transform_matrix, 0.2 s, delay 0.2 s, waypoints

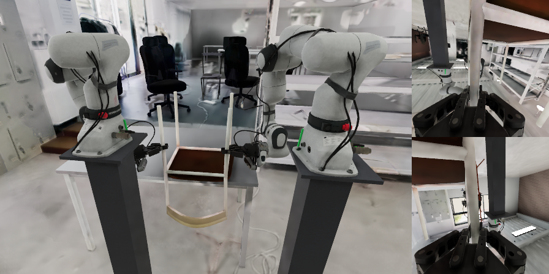R 271 -46 928, -28 96 6, -96 -28 8, 22. L 275 268 928, 25 -95 19, 97 23 -11, 24. Camera -756 -96 1476, 90 13 -42, 14 -99 0
right matrix: -0.096 -0.956 -0.277 0.271 0.031 -0.281 0.959 -0.046 -0.995 0.083 0.057 0.928; gripper: 0.022
left matrix: -0.057 0.968 0.246 0.275 -0.205 0.230 -0.951 0.268 -0.977 -0.105 0.185 0.928; gripper: 0.024

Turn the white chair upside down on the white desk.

right matrix: -0.055 -0.951 -0.304 0.247 0.043 -0.306 0.951 -0.037 -0.998 0.039 0.058 0.923; gripper: 0.000
left matrix: -0.035 0.976 0.216 0.259 -0.179 0.207 -0.962 0.272 -0.983 -0.073 0.167 0.920; gripper: 0.000
